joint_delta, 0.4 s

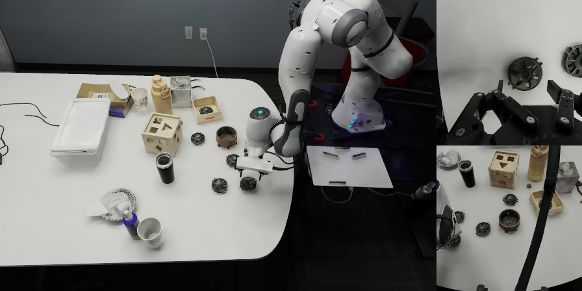R joints 26 42 5 -132 20 178 107, 426 255 64, 2 11 -99, 99 -15 0, 76. Camera 533 977 1140, 3 -64 -77, -100 -4 0

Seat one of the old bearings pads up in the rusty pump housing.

R627550404567498442569500
